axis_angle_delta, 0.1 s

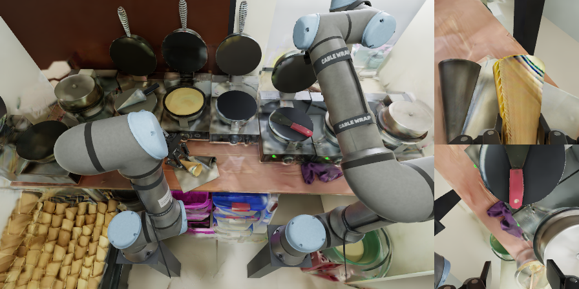R 421 -401 443, -15 -22 -96, 82 -57 0, 62. L 337 139 56, -36 -63 -69, -87 49 0, 37. Camera -200 3 1018, 57 0 -82, 2 -100 2

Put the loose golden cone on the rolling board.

right position: 0.0 0.0 0.0; rotation: -0.06 0.27 0.96 0.1; gripper: 6.1
left position: -0.1 -0.1 -0.6; rotation: 0.04 -0.15 -0.99 0.3; gripper: 3.7
